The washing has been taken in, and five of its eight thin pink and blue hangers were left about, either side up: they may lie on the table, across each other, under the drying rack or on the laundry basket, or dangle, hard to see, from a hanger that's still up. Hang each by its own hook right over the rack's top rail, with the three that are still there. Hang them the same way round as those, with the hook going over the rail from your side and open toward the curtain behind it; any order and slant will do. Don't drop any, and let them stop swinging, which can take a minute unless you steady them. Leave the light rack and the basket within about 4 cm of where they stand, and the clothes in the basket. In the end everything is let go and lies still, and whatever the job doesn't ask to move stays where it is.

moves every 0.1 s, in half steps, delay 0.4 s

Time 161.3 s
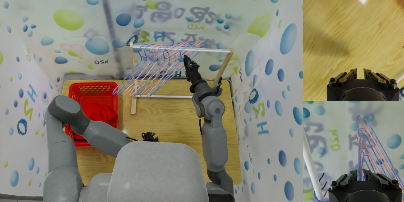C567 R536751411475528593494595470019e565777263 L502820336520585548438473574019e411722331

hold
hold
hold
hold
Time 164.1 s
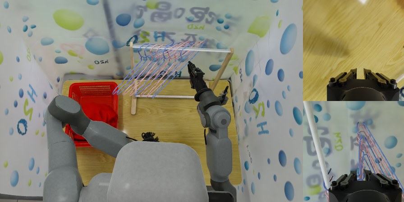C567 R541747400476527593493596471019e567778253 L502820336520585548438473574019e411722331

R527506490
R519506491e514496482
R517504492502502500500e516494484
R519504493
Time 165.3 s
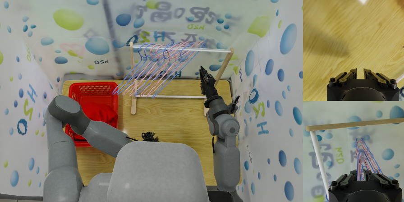C567 R553749394482524595490596474019e572776243 L502820336520585548438473574019e411722331

hold
hold
hold
hold
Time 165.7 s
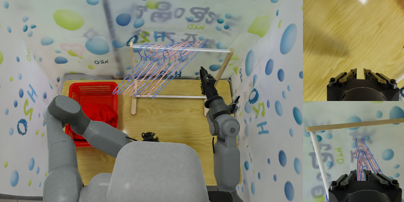C567 R554749394482524595490596474019e572776243 L502820336520585548438473574019e411722331

hold
hold
hold
hold
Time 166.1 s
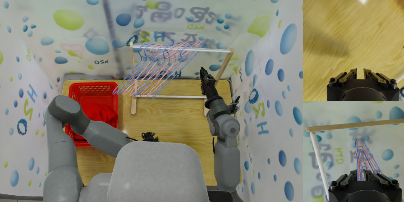C567 R554749394482524595491596474019e572776243 L502820336520585548438473574019e411722331

hold
hold
hold
hold
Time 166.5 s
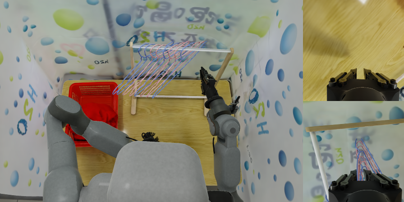C567 R554749394482525595491596474019e572776243 L502820336520585548438473574019e411722331

hold
hold
hold
hold
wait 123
done
